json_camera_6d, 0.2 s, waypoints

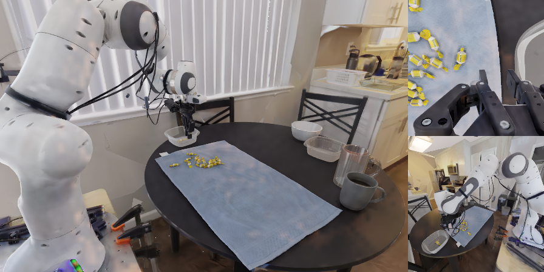R -75 -5 1098, 0 92 39, -36 -36 86, 31. Camera 528, 0 -91 -40
{"arm": {"position": [-0.075, -0.005, 1.098], "rotation": [-0.933, 0.141, -0.332, -0.361, -0.364, 0.859], "gripper": 0.031}}

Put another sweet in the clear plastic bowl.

{"arm": {"position": [-0.064, 0.041, 1.057], "rotation": [-0.971, 0.092, -0.222, -0.240, -0.391, 0.889], "gripper": 0.032}}
